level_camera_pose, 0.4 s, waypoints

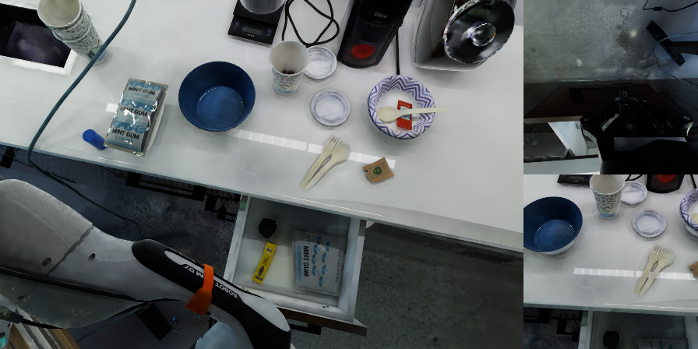R -7 781 -177, 2 98 20, -98 -3 22, 0. Camera 732, 0 97 24, 100 0 0
R498695206502598520402497522000

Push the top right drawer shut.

R503702221504597523402500519000
